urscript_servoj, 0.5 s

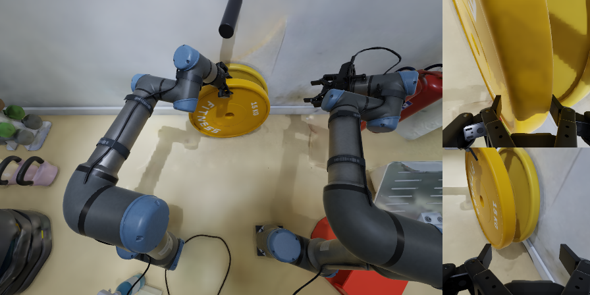R joints -108 -101 -87 -65 141 -78, 605 -426 413, 41 68 -60, 89 -44 12, 88. L joints -104 -106 -78 -55 68 -108, 646 -92 402, 38 -48 -79, 92 7 39, 64. Camera 73 -65 1026, 40 1 -92, 1 -100 -1
servoj([-1.8818, -1.7572, -1.5228, -1.1395, 2.4619, -1.3681]) # right
rq_move(0) # right
servoj([-1.8121, -1.8502, -1.3689, -0.9544, 1.1907, -1.8925]) # left
rq_move(68) # left

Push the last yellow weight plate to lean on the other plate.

servoj([-1.7945, -1.9085, -1.2764, -1.0340, 1.1686, -1.8894]) # left
rq_move(66) # left
